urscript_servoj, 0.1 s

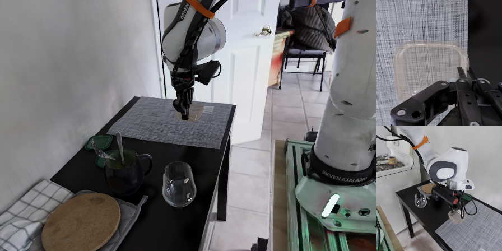R joints -16 5 -7 -145 0 151 -21, 422 -183 108, -1 0 -100, 4 100 0, 7. Camera 171 507 542, 28 -79 -54, -95 -30 -5
servoj([-0.2867, 0.0893, -0.1193, -2.5333, 0.0055, 2.6347, -0.3752])
rq_move(234)

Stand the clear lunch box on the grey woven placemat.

servoj([-0.3498, 0.2336, -0.1292, -2.4089, 0.0656, 2.6527, -0.5326])
rq_move(255)
